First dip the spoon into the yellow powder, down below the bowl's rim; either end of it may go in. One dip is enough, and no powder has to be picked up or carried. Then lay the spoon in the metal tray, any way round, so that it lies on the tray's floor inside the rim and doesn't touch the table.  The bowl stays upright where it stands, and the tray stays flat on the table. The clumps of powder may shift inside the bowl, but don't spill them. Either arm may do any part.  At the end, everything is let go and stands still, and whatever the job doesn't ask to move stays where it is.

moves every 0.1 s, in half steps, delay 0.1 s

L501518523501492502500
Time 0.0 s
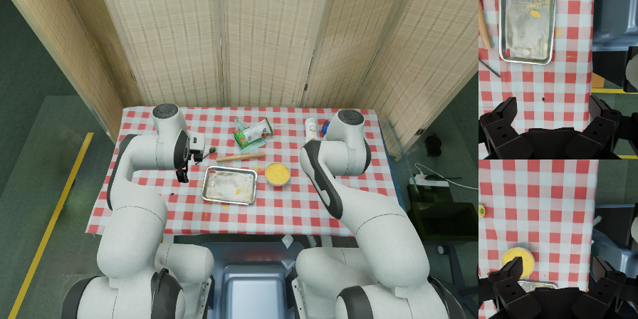C559 R573739375500600500499500400085e571654257 L451738379502600500499500400085e445653262

L501538547499484503500
L503554564499478506500
L502568574498474504500
L502572582495472503500
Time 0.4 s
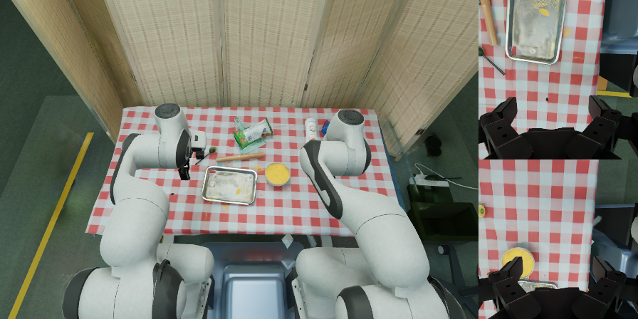C559 R573739375500600500499500400085e571654257 L451742385501600502505502400085e446651267

L500568583496472500500
L501566584496472500500
L503566588496470500500
L504566585497470499500
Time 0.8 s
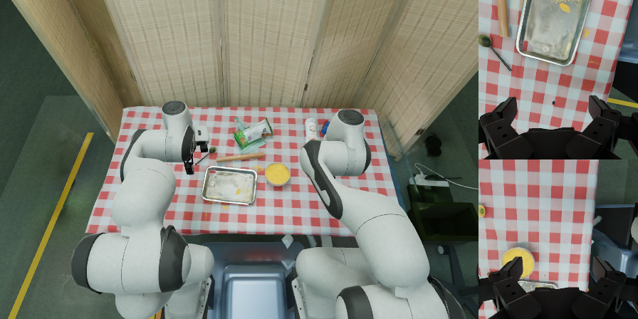C559 R573739375500600500499500400085e571654257 L451751395500600501518501402085e448647282

L507568586497470499500
L506572584497470499500
L505570582497472499500
L505574582497472499500
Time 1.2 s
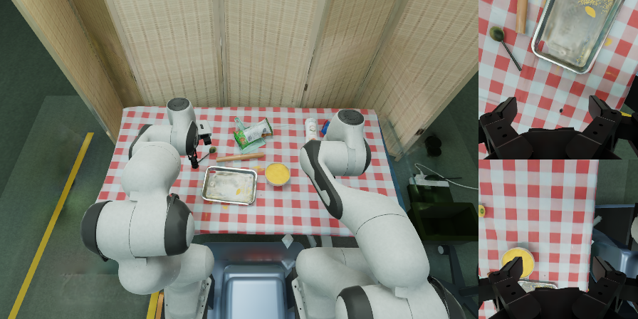C559 R573739375500600500499500400085e571654257 L451760406500600501531501405085e448645299

L504576581497470499500
L502576579497470499500
L503580576498470501500
L502584574498470501500
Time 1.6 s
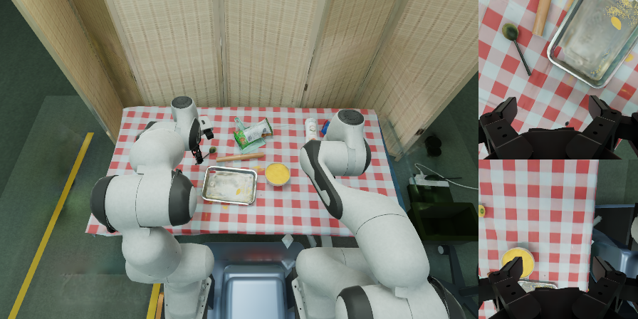C559 R573739375500600500499500400085e571654257 L452770417501600501544500410085e448647314

L501584573498472501500
L501588568498472501500
L500592564498472501500
L499588558499474503500
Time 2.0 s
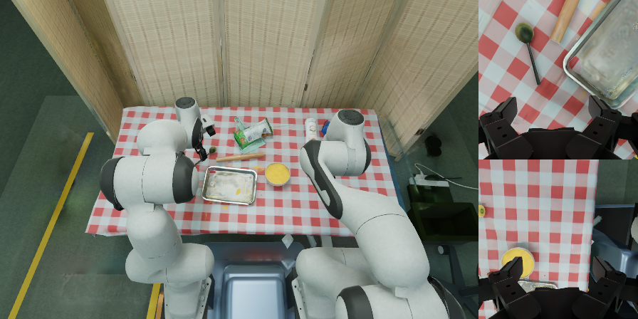C559 R573739375500600500499500400085e571654257 L452781425501600500556500417085e448652328

L497568544499480503500
L497560537499482503500
L498552530499484503500
L497548525499486503500
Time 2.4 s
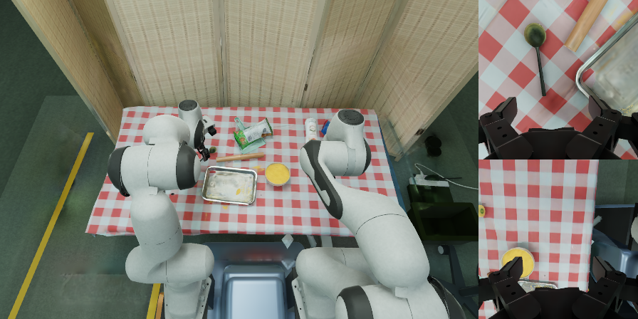C559 R573739375500600500499500400085e571654257 L453791431501600500564499423085e447657338

L498544520499488503500
L499540517499490503500
L501534516502492503500
L500530514502492503500
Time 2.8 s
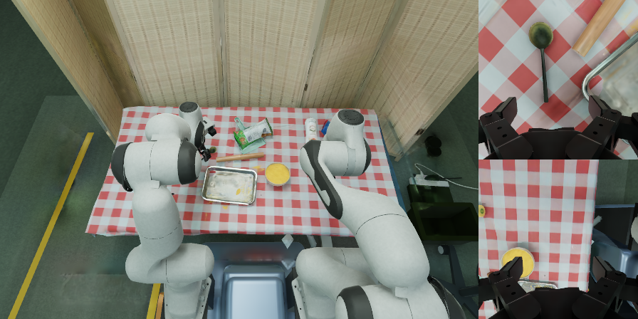C559 R573739375500600500499500400085e571654257 L452796433501600499568499427085e447660343

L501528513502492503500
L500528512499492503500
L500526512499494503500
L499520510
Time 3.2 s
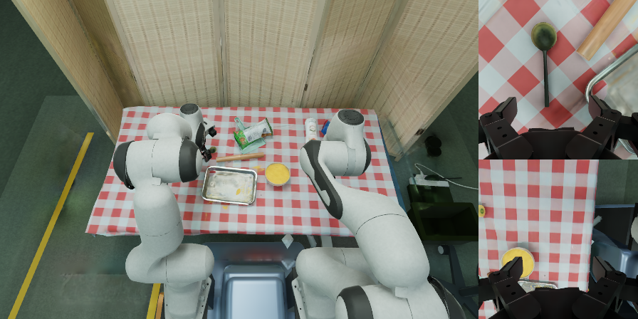C559 R573739375500600500499500400085e571654257 L452799434501600500570499429085e447661345

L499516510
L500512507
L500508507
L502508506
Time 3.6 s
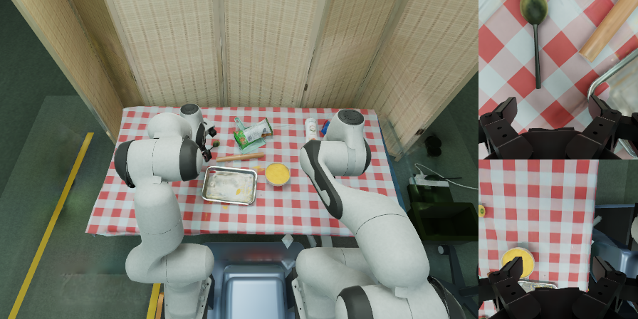C559 R573739375500600500499500400085e571654257 L452801434501600499571499430085e447662346

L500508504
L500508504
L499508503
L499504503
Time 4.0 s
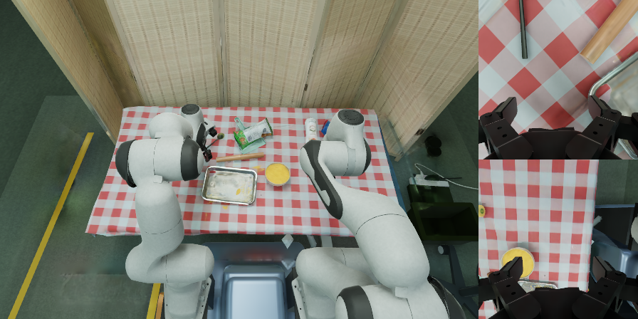C559 R573739375500600500499500400085e571654257 L453801435500600500572499430085e448663347

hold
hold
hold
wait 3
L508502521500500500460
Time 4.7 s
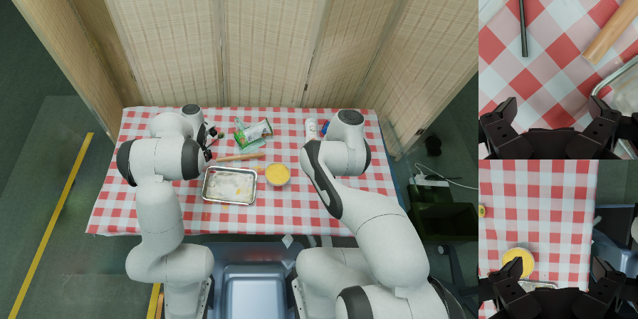C559 R573739375500600500499500400085e571654257 L452802435500600500572500430085e448663347

L518506543500500500460
L526510564500500500460
L531516575498502501460
L530518578496502500461
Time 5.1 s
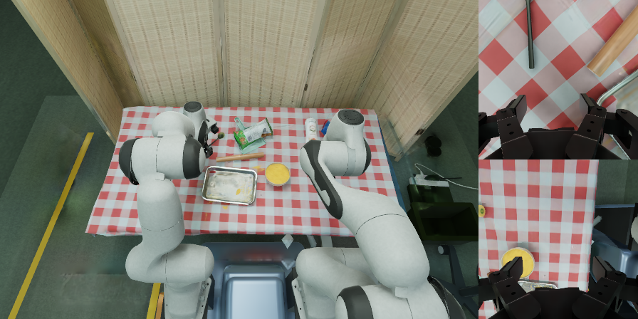C559 R573739375500600500499500400085e571654257 L455802441500600502572501430059e449665350

L530520581496502500471
L527520580496500500480
L523520573496500500489
L517516558
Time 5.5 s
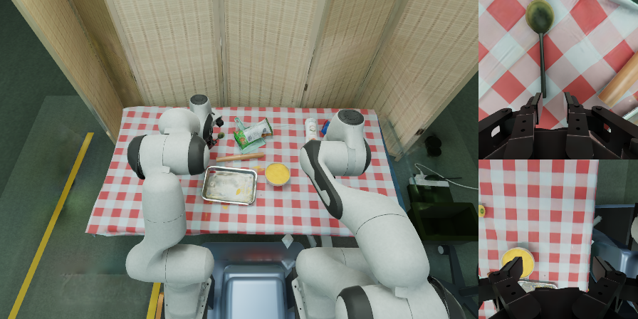C559 R573739375500600500499500400085e571654257 L459804452500600502571502429026e451672356

L511524540
L506528525
L501526513
L500526507
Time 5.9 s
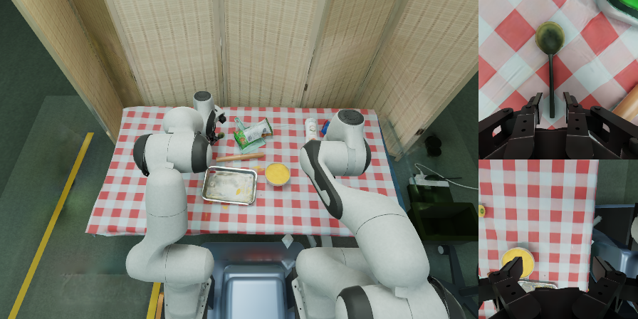C559 R573739375500600500499500400085e571654257 L462807458500600502571502429025e452677361

L498522504
L499516503
L498514501
L498512501
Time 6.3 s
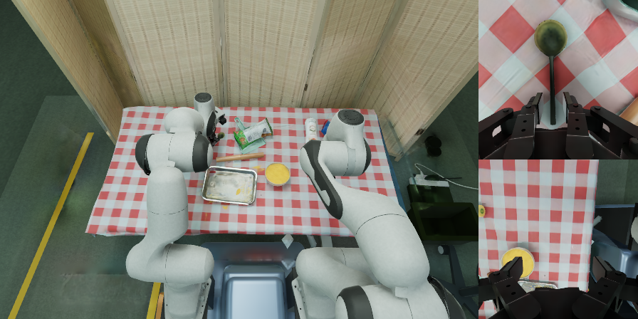C559 R573739375500600500499500400085e571654257 L462810459500600501571501429025e452680363

L498512501
L499512503
L499510503
L500510504
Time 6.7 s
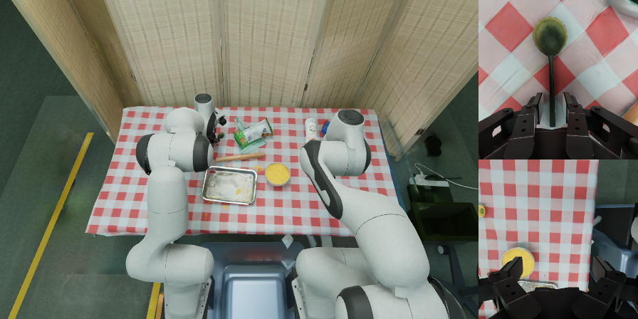C559 R573739375500600500499500400085e571654257 L462812459500600500571501429025e452680363

L500508504
L500508504
L500508504
L500508504
L500508504
L500508504
L500508504
L500508504
L500508504
L500508504
L500508504
L500508504
L500508504
L500508504
L500508504
L500506504
L500502504
L500502504500500500475
L500502504500500500475
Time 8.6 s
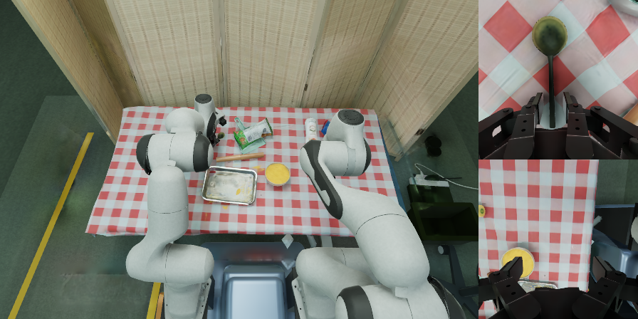C559 R573739375500600500499500400085e571654257 L462812459500600500571500429024e452681363

L498504504500500500478
L495504503500500500487
L492504503500500500495
L496504500499500498495
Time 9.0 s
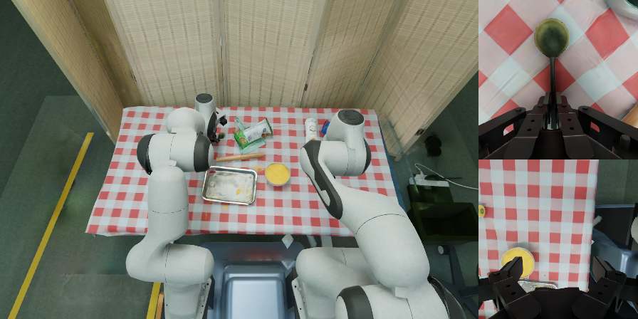C559 R573739375500600500499500400085e571654257 L462812459499600500571501429005e452681364

L496504498499500498495
L498504497
L498504497
L498504497
L498504497
L498474497
L498444497
L498396497
L500352493
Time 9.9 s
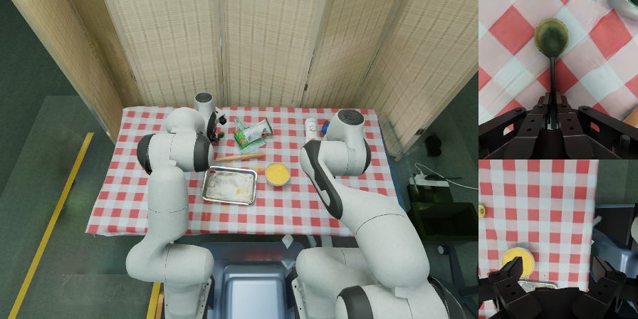C559 R573739375500600500499500400085e571654257 L461811460499600501571501430005e452680363

L502364489
L505396482
L505440478
L505472473
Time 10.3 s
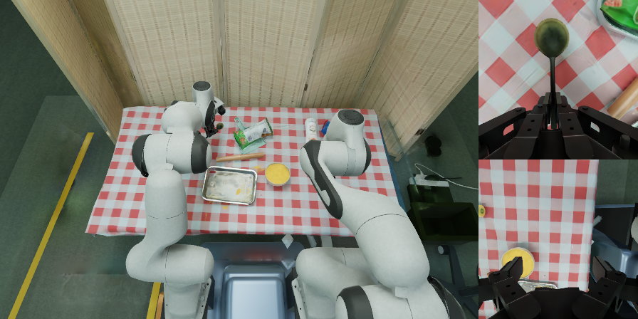C559 R573739375500600500499500400085e571654257 L461796463499600502571502430005e452675359

L506484472
L505482473
L505480478
L507478484
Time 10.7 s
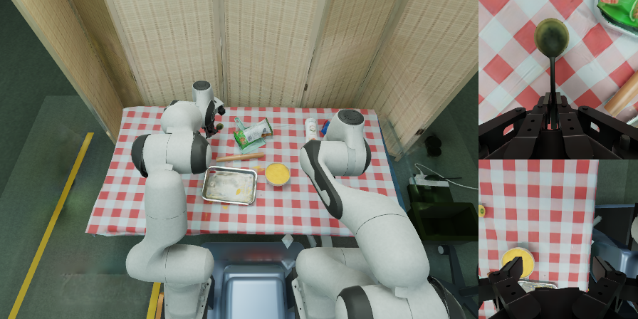C559 R573739375500600500499500400085e571654257 L461796461499600500571501430005e452674358

L507482489
L505488492
L502498496
hold
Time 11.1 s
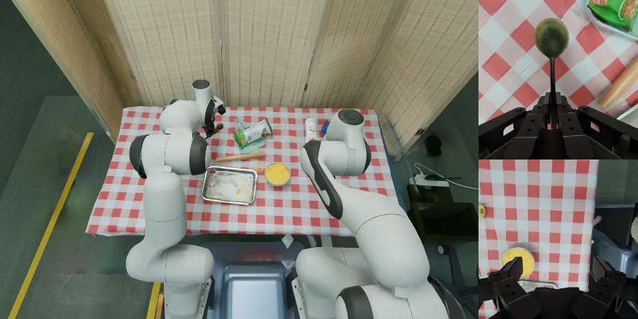C559 R573739375500600500499500400085e571654257 L461793459500600500571500429005e452672356

L499506503
L499504506
L500504507
L500504507
L502504506
L502504506
L502504506
L500504507
L500504507
L519492486496506505495
L538480467490514511495
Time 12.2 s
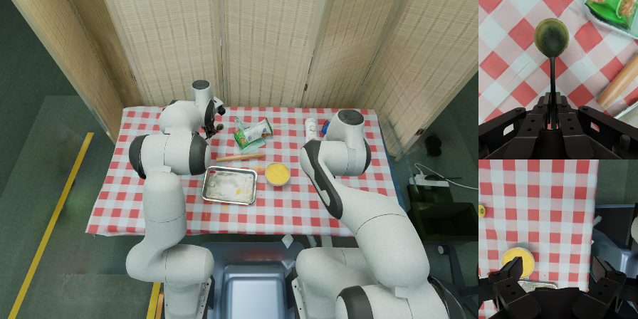C559 R573739375500600500499500400085e571654257 L462793458500600499571499429005e452671356

L553468445487520517495
L541468453489516516495
L544460446490516518495
L540456437489516521495
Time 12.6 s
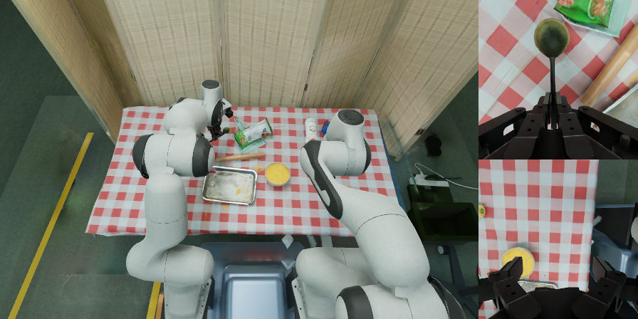C559 R573739375500600500499500400085e571654257 L470791454496600495564498423005e455670355

L543454426487518525495
L529462437489512521495
L534462434491512523495
L534462431492514524495
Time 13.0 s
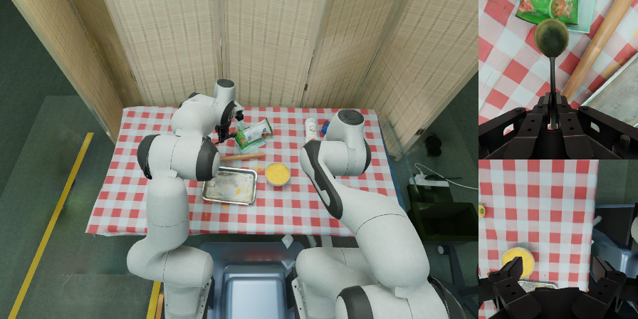C559 R573739375500600500499500400085e571654257 L478787447489599490556498417005e459668351

L542460424490516525495
L530466439494512520495
L533466439495512522495
L533466436494514525495
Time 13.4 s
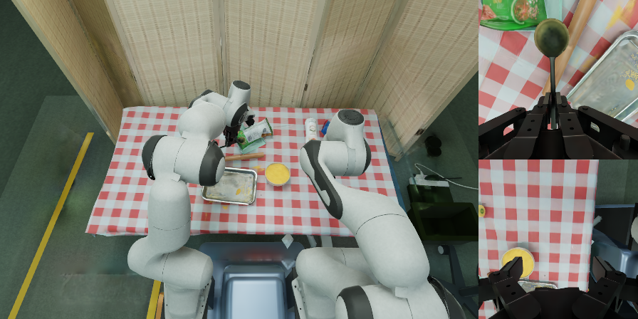C559 R573739375500600500499500400085e571654257 L486784439480597486549497413005e463666348

L542466428492518529495
L530470443496512524495
L535472443498514523495
L535472443497514525495
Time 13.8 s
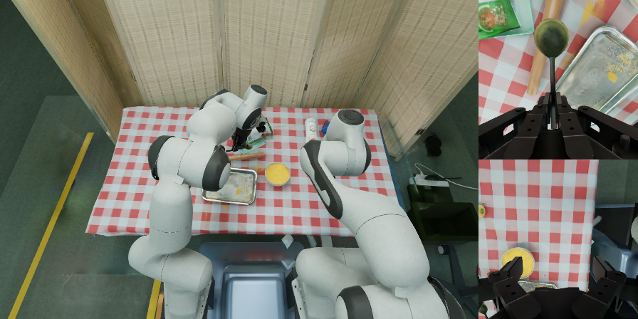C559 R573739375500600500499500400085e571654257 L494781431471594484541497409005e467665346

L542470436497516528495
L530474450498512523495
L537474453501514523495
L539476454500514526495
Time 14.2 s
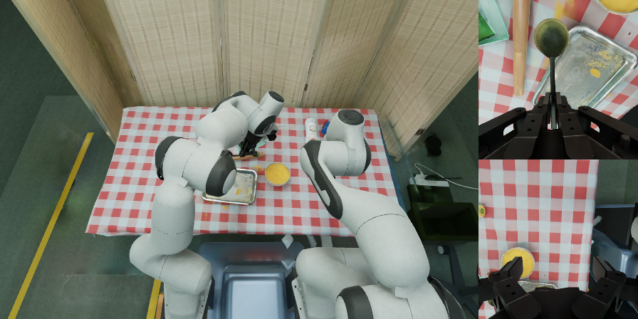C559 R573739375500600500499500400085e571654257 L502780422462591483533496406005e471665343

L548476448499516529495
L536480463502512522495
L544488465503514524495
L548496467503514527495
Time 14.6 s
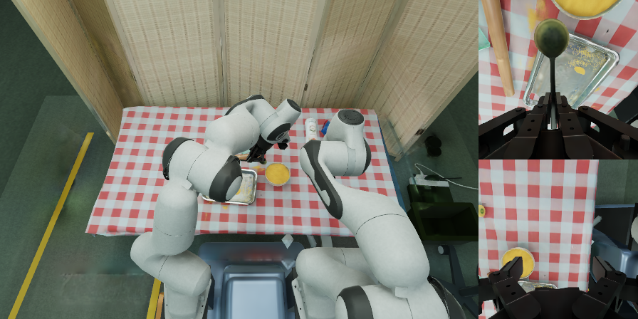C559 R573739375500600500499500400085e571654257 L510778414453587485525496403005e475665341

L552502467501516528495
L558518475503516527495
L554528487504514526495
L542532499505512523495
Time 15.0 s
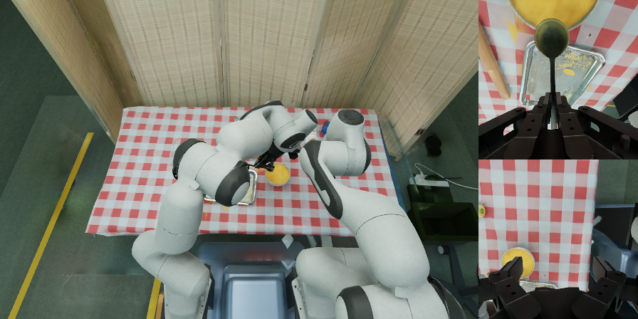C559 R573739375500600500499500400085e571654257 L518779408444582488516496401005e481668341

L529526508506508520495
L520522513506504517495
L513516518507502515495
L512512519507502512495
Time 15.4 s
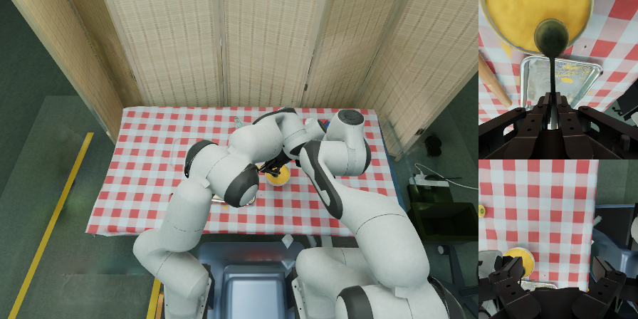C559 R573739375500600500499500400085e571654257 L524785406439578490511496401005e487673343

L511508517507502512495
L510506515507502512495
L509506514507502512495
L509506514507502512495
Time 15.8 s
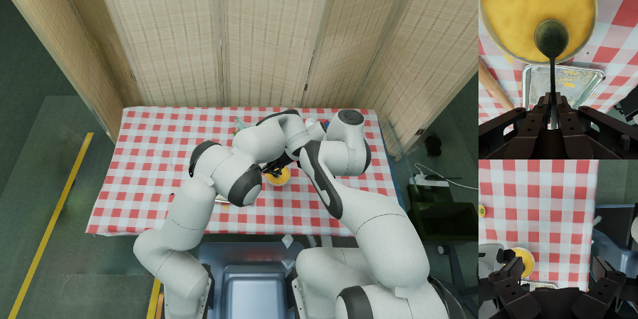C559 R573739375500600500499500400085e571654257 L526788407437577491510496401005e489676345

L507506512507502512495
L503500512509502511495
L500496512509500511495
L499494510509500511495
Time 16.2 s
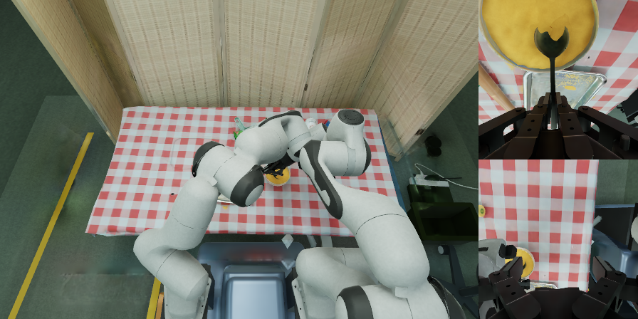C559 R573739375500600500499500400085e571654257 L527790407436577491508496400005e491679346

L498492511508500509495
L496494509508500509495
L496492509508500509495
L497494507507500507495
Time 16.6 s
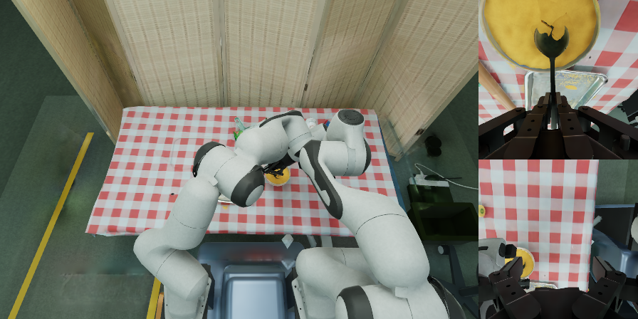C559 R573739375500600500499500400085e571654257 L527790408435576492508497400005e491679346

L499496506506500506495
hold
hold
hold
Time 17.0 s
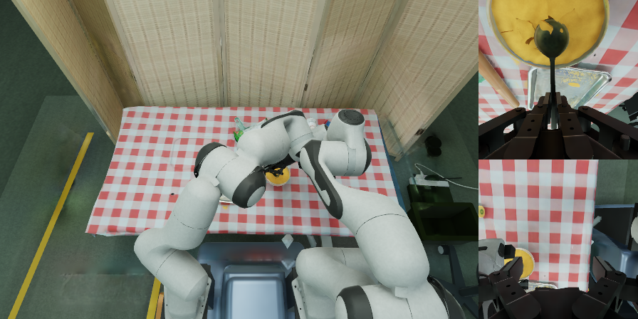C559 R573740375500600500499500400085e571654257 L526789409433574494509500400005e492679345

L502502496
L502502496
L502502496
L502500496
L502500496
L502500496
L502500496
L483482499500506486495
L463462502501512471495
L438452499501518457495
L409436494500520448495
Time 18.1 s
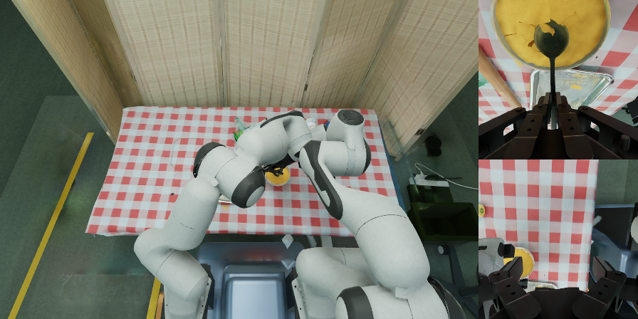C559 R573739375500600500500500400085e571654256 L527789410437577497506501400005e490677344

R506502501 L384444481499514446495
R506502501 L372460465497510447495
R506502501 L376480453496506453495
R506502501 L381498447497504457495
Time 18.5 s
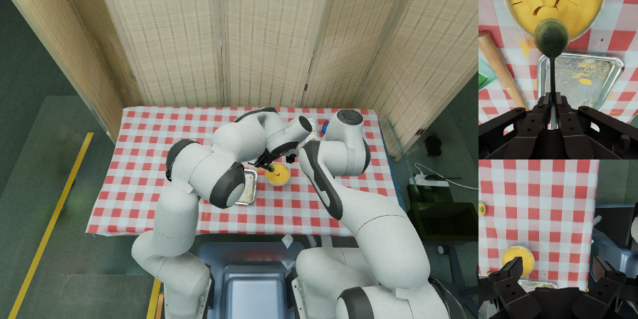C559 R572739375500600500500500400085e571654256 L515783412455589501498500400005e476662337

R506502501 L389508445498502459495
R506502501 L391512448499502458495
R503502501 L416504461501502468495
L417508465501500468495
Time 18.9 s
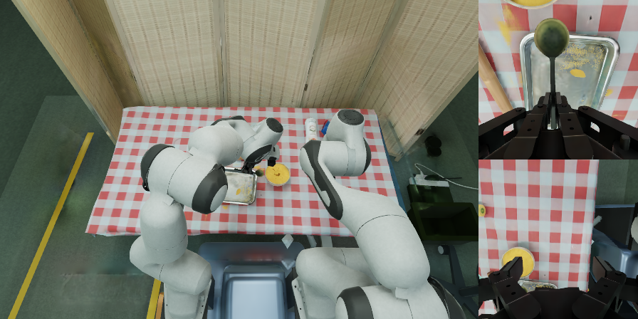C559 R573739375500600500499500400085e571654256 L501786406471596499496498400005e465654329

L419516466503502467495
L415524466503502463495
L416544472504502465495
L425554479504502469495
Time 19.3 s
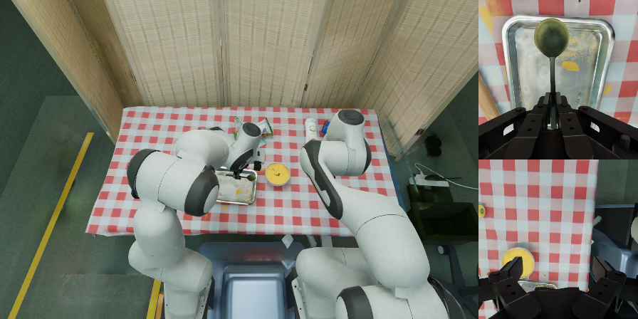C559 R573739375500600500499500400085e571654257 L492792402484599498494497400005e460652326

L441556485506502475495
L460542492504502481495
L474538500505500485495
L481534507506500487495
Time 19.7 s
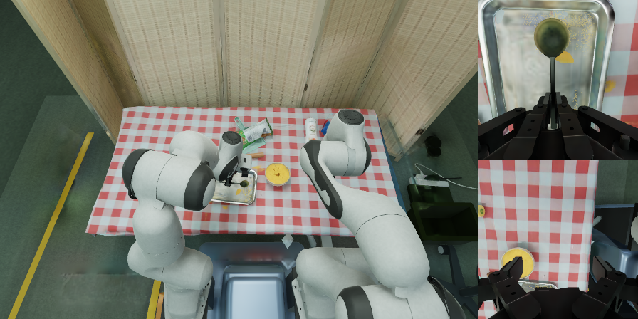C559 R573739375500600500499500400085e571654257 L485800399493600498491497400005e458653328

L485532510505500490495
L483530511505500490495
L481524512505498490495
L481520514505498490495
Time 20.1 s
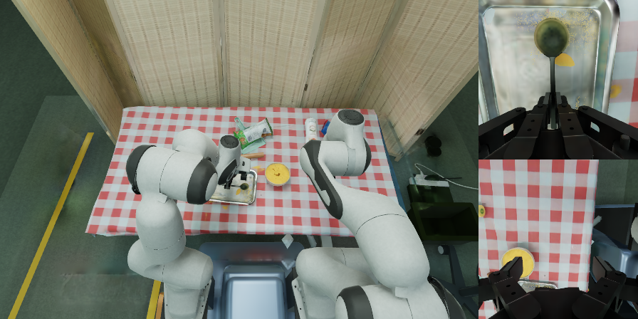C559 R573739375500600500499500400085e571654257 L486806398495600498489497401005e459655333

L481516514506498491495
L484514515506498491495
L484512515505498492495
L484508515505498492495
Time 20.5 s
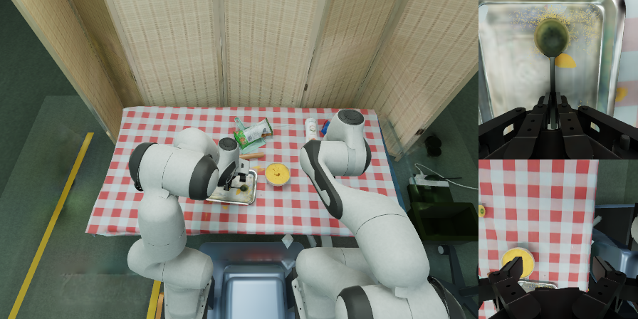C559 R573739375500600500499500400085e571654257 L485809398497600498488497401005e459656336

L483502518505496492495
L484498520507496493495
L484494520507496493495
L485494517506496494495
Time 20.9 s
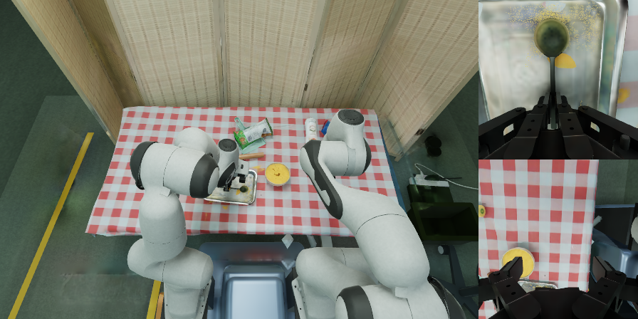C559 R573739375500600500499500400085e571654257 L485811398497600497488497401005e459657337

L485494517506496494495
L484494512504496495495
L490496506
L497496499
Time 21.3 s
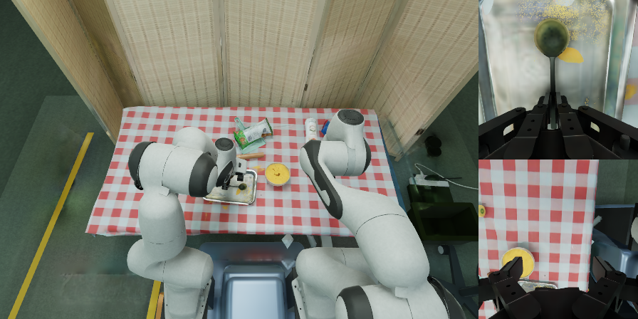C559 R573739375500600500499500400085e571654257 L483810400499600499489499401005e458657337

L501498494
L505498492
L500498493
L500498496
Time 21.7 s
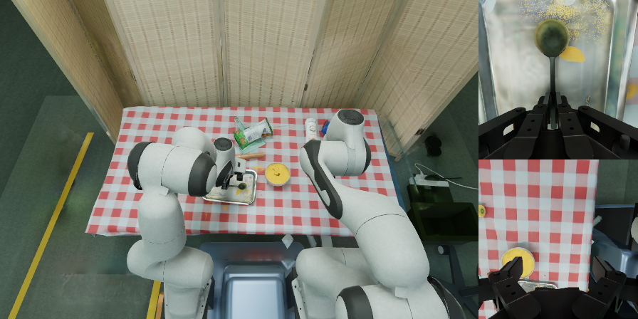C559 R573739375500600500499500400085e571654257 L483810400500600500489500401005e458657337

L497496499
L497496499
L498496501
L498496501
L498496501
L497496499500500500540
